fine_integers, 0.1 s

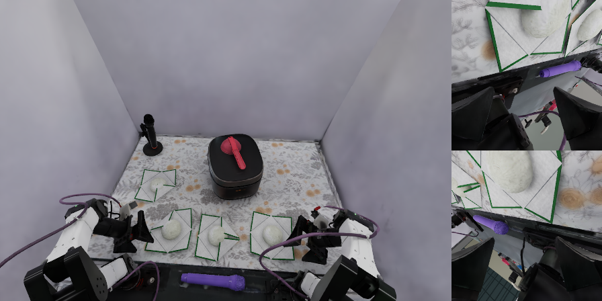R 124 -294 94, 12 53 -84, -31 -78 -54, 91. L 103 280 88, 12 -55 -83, 28 -78 56, 92. Camera -72 -45 850, 66 4 -75, 7 -100 1
12402,-29374,9446,-25258,4505,-408,9138,10343,28002,8809,25103,4130,466,9200

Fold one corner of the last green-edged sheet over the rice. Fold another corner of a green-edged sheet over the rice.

11741,-30430,8431,-25328,3709,-205,9200,10586,28440,8328,25202,4175,286,9200
